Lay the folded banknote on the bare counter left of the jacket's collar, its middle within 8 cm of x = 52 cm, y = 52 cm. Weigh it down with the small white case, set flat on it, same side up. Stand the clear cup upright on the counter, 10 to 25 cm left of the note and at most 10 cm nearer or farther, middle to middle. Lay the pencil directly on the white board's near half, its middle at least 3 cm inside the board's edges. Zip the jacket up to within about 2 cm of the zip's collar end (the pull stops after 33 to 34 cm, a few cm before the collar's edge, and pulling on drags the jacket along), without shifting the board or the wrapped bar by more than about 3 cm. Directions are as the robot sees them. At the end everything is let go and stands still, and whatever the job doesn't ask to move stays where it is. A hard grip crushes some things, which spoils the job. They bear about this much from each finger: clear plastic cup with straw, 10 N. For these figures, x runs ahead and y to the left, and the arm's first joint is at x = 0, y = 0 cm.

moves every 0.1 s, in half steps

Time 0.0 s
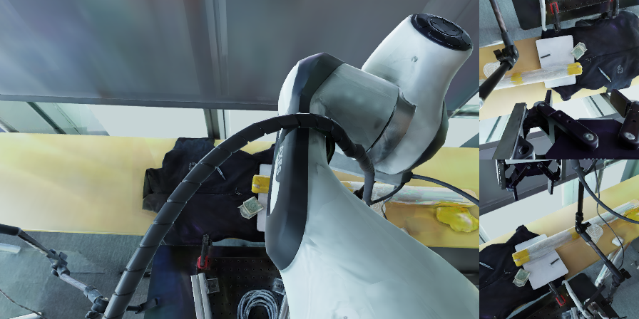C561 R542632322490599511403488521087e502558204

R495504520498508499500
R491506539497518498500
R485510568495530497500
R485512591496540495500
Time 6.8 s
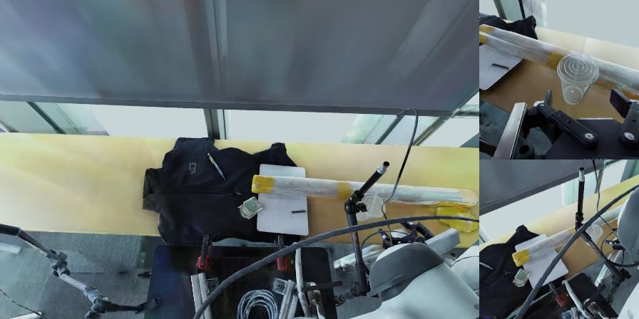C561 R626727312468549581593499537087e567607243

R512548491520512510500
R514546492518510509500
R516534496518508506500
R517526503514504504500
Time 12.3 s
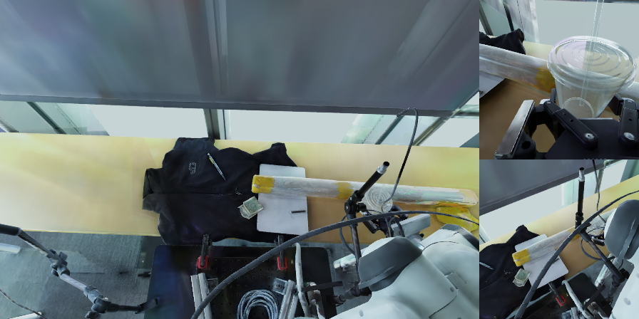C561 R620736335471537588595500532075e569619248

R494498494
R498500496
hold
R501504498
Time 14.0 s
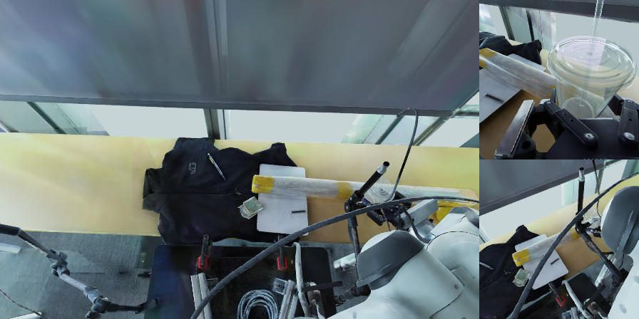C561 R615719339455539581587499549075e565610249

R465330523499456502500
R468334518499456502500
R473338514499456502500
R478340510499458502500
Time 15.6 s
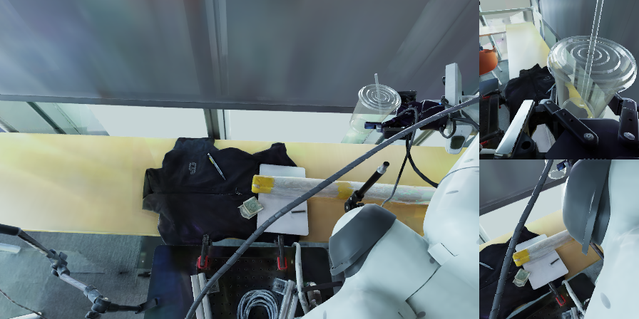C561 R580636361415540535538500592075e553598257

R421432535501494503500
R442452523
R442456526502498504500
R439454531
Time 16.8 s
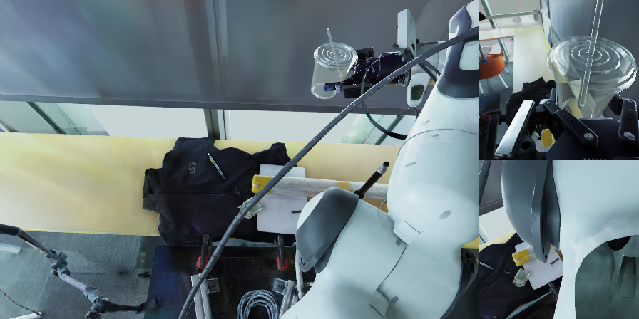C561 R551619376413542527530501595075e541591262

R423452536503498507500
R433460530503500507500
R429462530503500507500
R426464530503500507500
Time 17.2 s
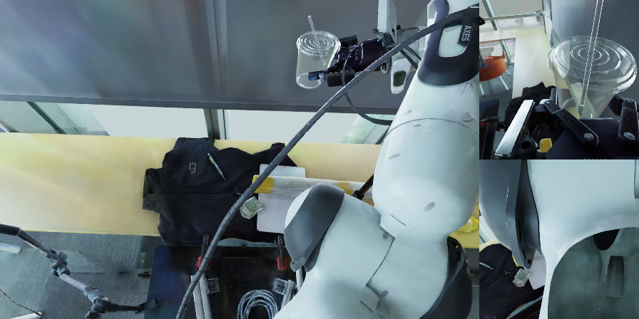C561 R541615381413542525528501596075e538589264

R416464531503498507500
R429468525503498507500
R426472523501498505500
R422476521501500505500
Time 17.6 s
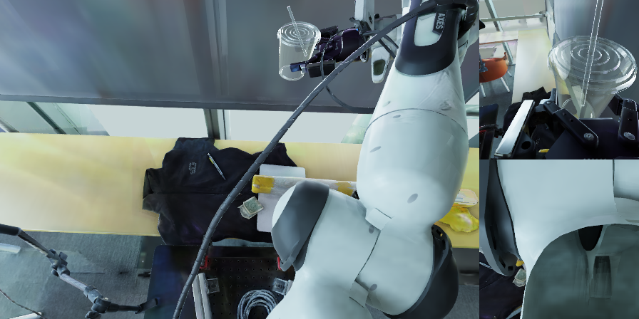C561 R529612386412541523525500597075e534588265

R414478523501498505500
R426480519501500505500
R421486516501500505500
R420492513501502505500
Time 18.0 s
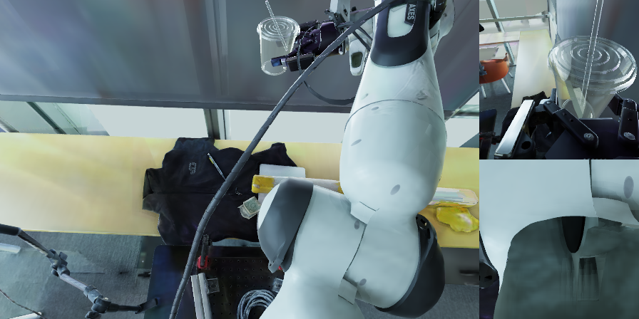C561 R518612389412542521523500597075e529586266

R411496512501502505500
R425494509503502507500
R421498504503502507500
R419504503503504507500
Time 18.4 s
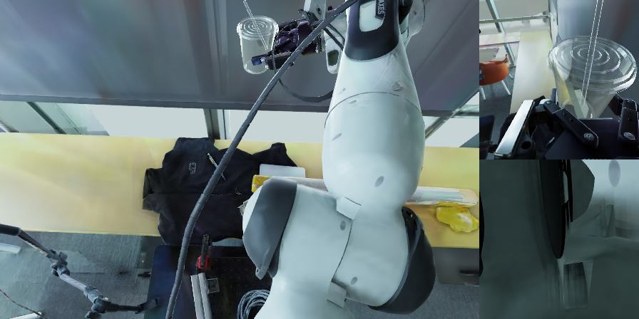C561 R506613392411542520523501597075e525583266

R411510501503504507500
R425508497503504507500
R424514494504504505500
R423520492506504506500
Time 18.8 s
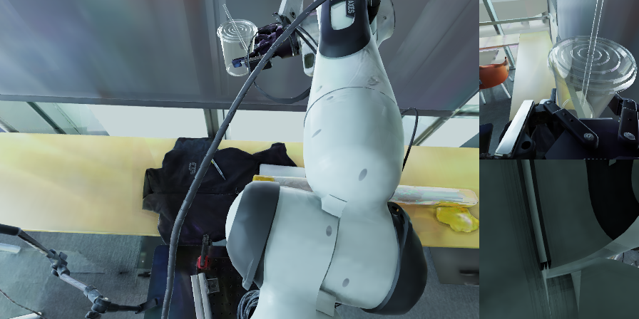C561 R494616393411541521524503597075e520580264

R417526490507504504500
R429520490507504504500
R428524488507504504500
R428528485507504504500
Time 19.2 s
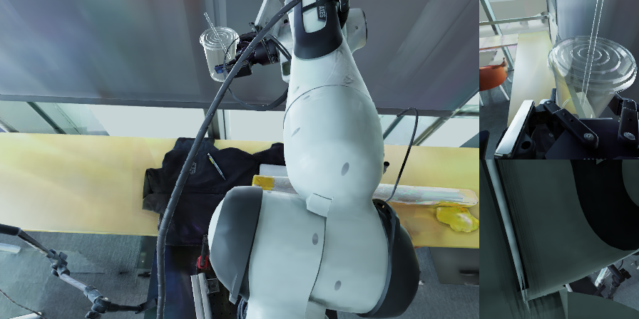C561 R483621393411541521525503597075e516577263

R423534484507504504500
R437528485507502504500
R436532483507502504500
R435536480507504504500
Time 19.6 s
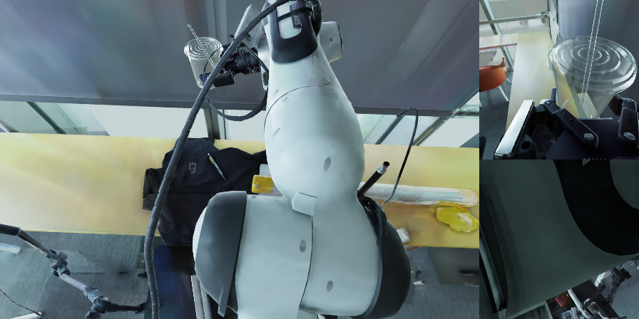C561 R472628392411541522525503597075e512575261

R429542479507504504500
R440534480507504504500
R438536479505504503500
R438538479505504503500
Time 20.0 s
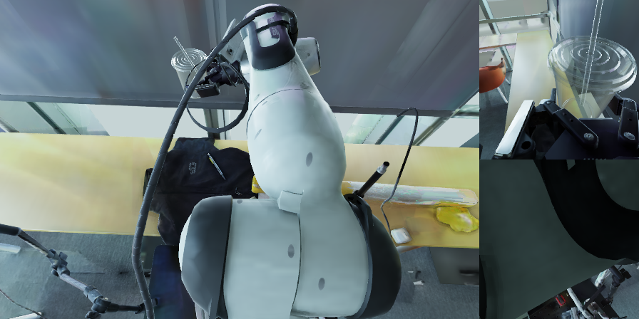C561 R462635390411541522525503597075e509574261

R431544480507504504500
R441536481507504504500
R441538481505504503500
R440538480506504501500
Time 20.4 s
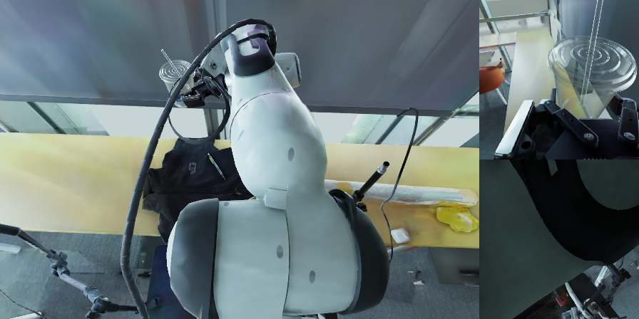C561 R453643388411541523526503597075e507574261

R432544481506504501500
R443534482508504502500
R440538483505504503500
R440540483505504503500
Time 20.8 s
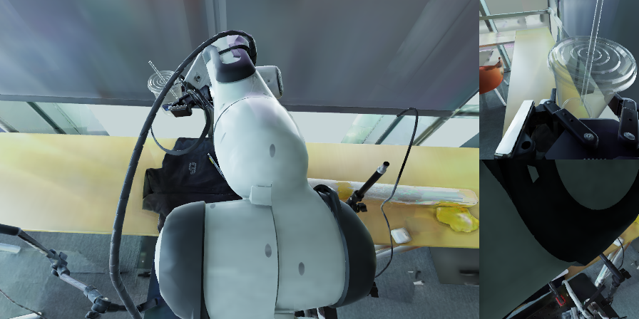C561 R443650386412541523526502596075e504574261

R433546483505504503500
R444540488505504503500
R441544490505504503500
R437548493507504504500
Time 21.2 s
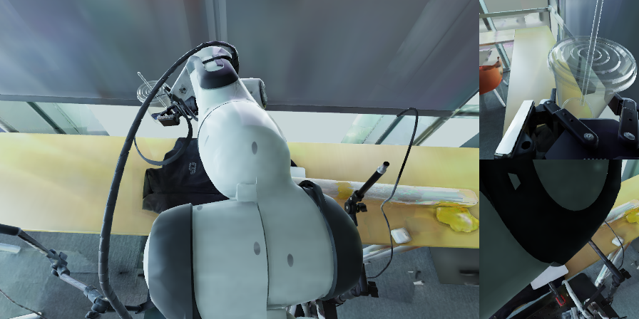C561 R434656383412541524527502596075e501574262

R431554491507504504500
R442548496505502503500
R440550495505502503500
R439550496505504503500
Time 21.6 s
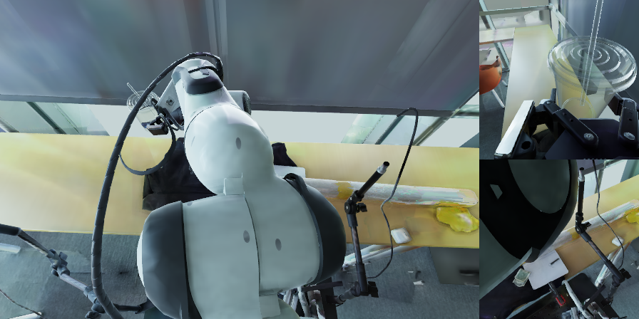C561 R424664381412541524527502596075e499576264

R430554496505504503500
R442546496505504503500
R438548495505504503500
R437550497504504505500
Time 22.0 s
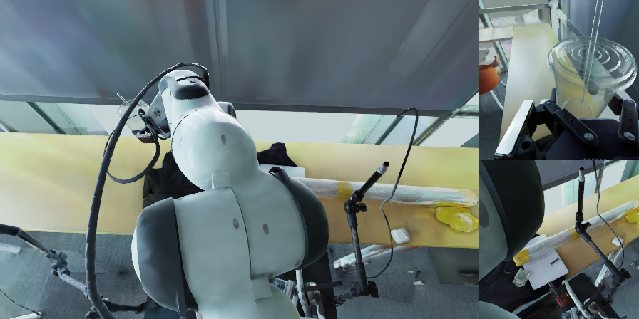C561 R415671379412541525528502596075e496579267

R430554496504504505500
R442546500505504503500
R438548503505504503500
R434548505505504503500
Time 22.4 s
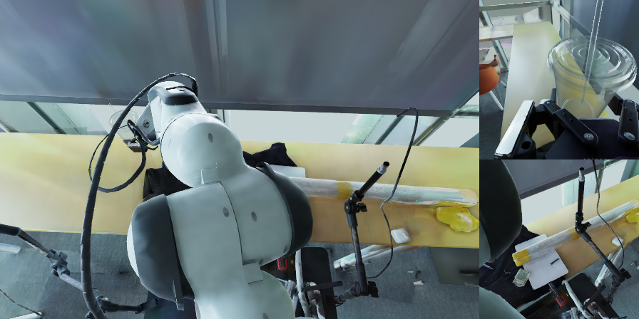C561 R406679375412541525528502596075e493582270

R426552507505504503500
R438544510505504503500
R435548512505504503500
R432550513504506505500
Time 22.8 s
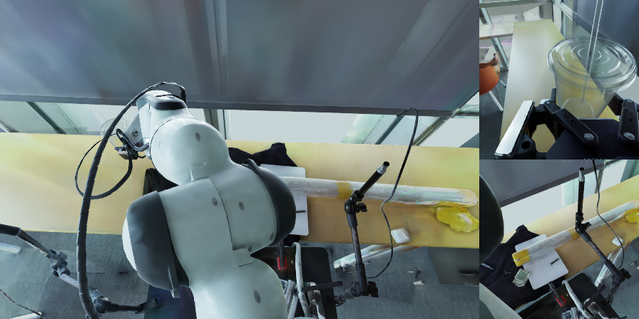C561 R397686373412541525528502596075e489586274

R426556512504506505500
R436548510505506503500
R433550511505506503500
R430550512505506503500
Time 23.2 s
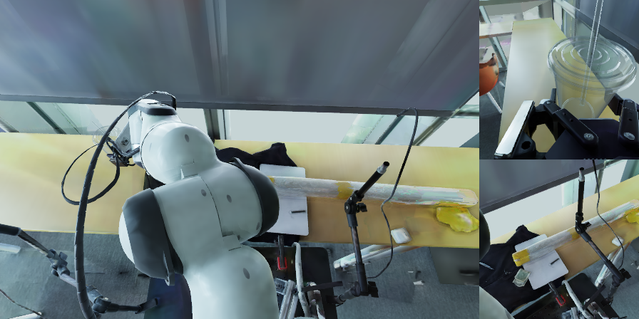C561 R387694371412541526529502596075e485592277

R426556512505506503500
R436548513505506503500
R435552512505506503500
R432554513505506503500
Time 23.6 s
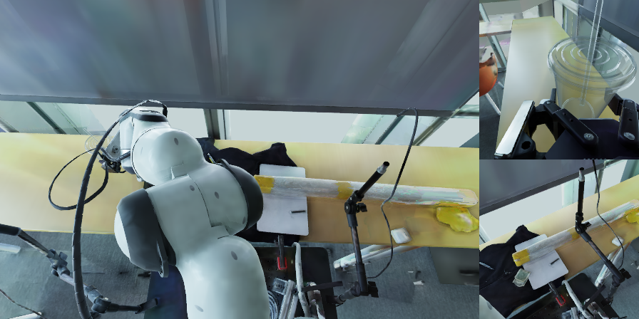C561 R378701370412541526529502596075e480598280

R424558511505506503500
R435548512505506503500
R433552511503506502500
R430554512503508502500
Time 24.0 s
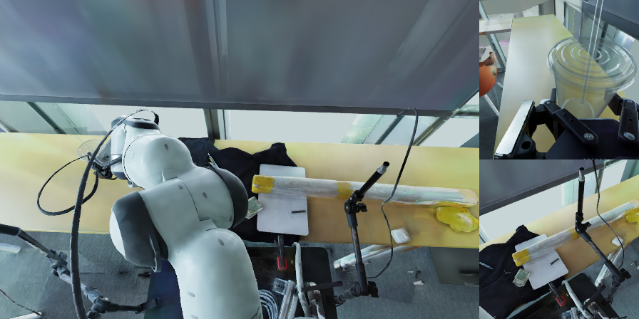C561 R368708368412541526529502596075e475605283

R425560513503508502500
R436552513505508503500
R435556512505506503500
R433560514505508503500
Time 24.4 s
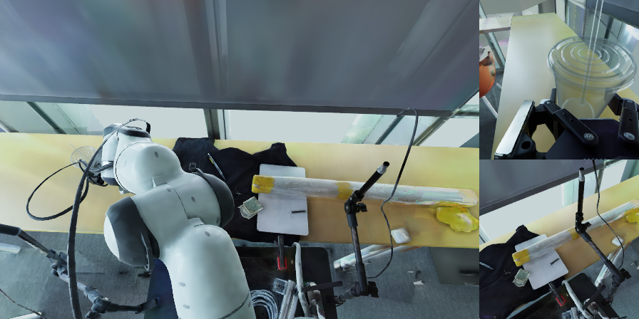C561 R359716366412540526530502596075e469614284

R429566514503508502500
R440558515504508500500
R440564515504508500500
R443570517504508500500
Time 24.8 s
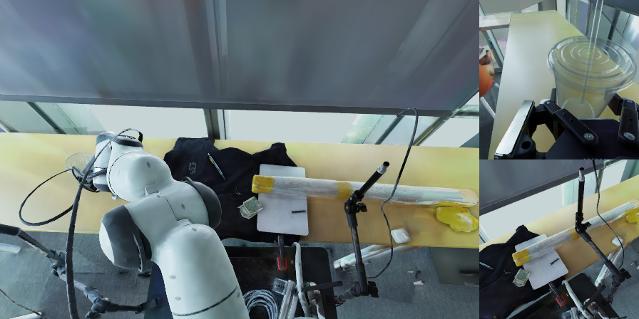C561 R350724364413540527530502595075e463623284

R440578518503508502500
R454566519503506502500
R460574520504506500500
R468572523504506500500
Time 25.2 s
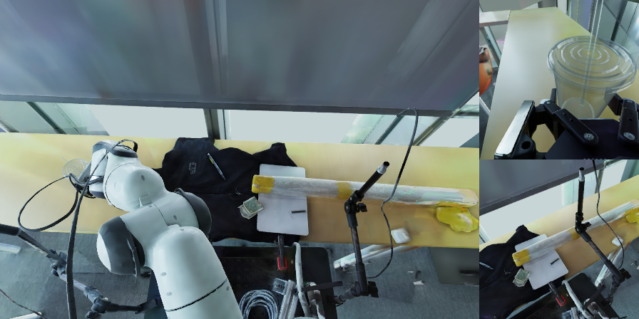C561 R343733363412540527530501595075e457634282

R472570523504506500500
R478554522502506501500
R481548521502506501500
R481540524
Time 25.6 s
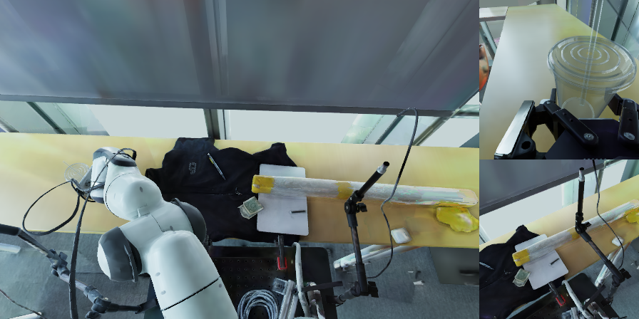C561 R340741363413540528531500595075e453643280

R484534523
R488534521
R493532516
R497528517
